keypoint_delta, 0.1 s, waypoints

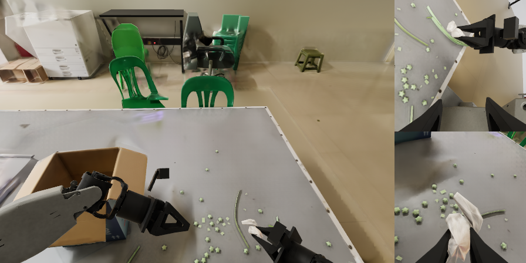R 169 549 241, -59 44 68, 63 -28 72, 20. L -34 453 219, 87 48 -9, 35 -74 -57, 45. Base. Camera 693, 0 63 78, 100 -1 0

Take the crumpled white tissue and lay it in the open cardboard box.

R463482492484487487468484483 L512504515499477475510491477 B500500500
